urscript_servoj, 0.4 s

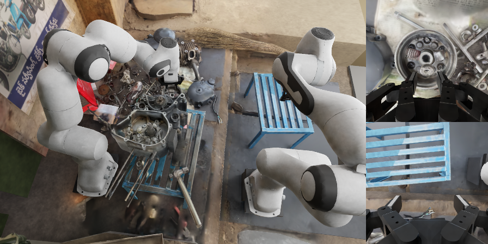R joints 1 -40 0 -153 1 112 45, 333 -391 318, 0 1 -100, -100 -1 0, 85. L joints -9 20 -23 -130 14 149 81, 445 101 87, 0 -1 -100, -18 98 -1, 33. Camera -282 -17 1219, 42 3 -91, 11 -99 2
servoj([0.0169, -0.6971, 0.0069, -2.6662, 0.0126, 1.9627, 0.7897]) # right
rq_move(0) # right
servoj([-0.1598, 0.3567, -0.4085, -2.2720, 0.2453, 2.5933, 1.4212]) # left
rq_move(155) # left

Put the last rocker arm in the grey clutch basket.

servoj([0.0467, 0.0972, -0.4757, -2.5982, 0.0921, 2.6803, 1.9752]) # left
rq_move(101) # left
